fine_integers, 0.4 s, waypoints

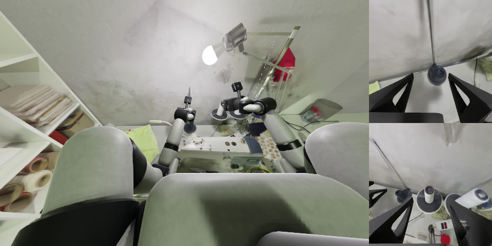R 597 -204 325, 84 18 -51, 24 -97 6, 75. L 630 47 211, 79 -11 -61, -19 -98 -7, 78. Base. Camera 64 62 695, 70 0 -72, 0 -100 0
59675,-20361,32463,-26415,-3705,-15249,7508,62979,4696,21068,27762,-3209,13785,7839,0,0,0

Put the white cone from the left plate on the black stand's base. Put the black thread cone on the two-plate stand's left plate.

59985,-20341,31686,-27462,-3865,-13399,7503,62465,1246,15373,29318,-2787,11604,7932,-5,-9,-3
